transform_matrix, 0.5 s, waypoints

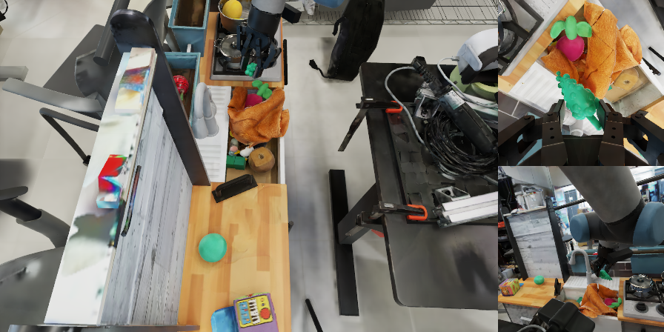R 638 -150 252, 21 32 -92, -74 67 6, 39. Camera 600 450 886, 3 -44 -90, -100 -7 0
matrix: -0.638 -0.741 0.210 0.638 -0.671 0.668 0.320 -0.150 -0.378 0.063 -0.924 0.252; gripper: 0.039

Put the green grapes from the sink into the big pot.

matrix: -0.887 -0.223 0.405 0.665 -0.101 0.948 0.301 -0.387 -0.451 0.226 -0.863 0.271; gripper: 0.000
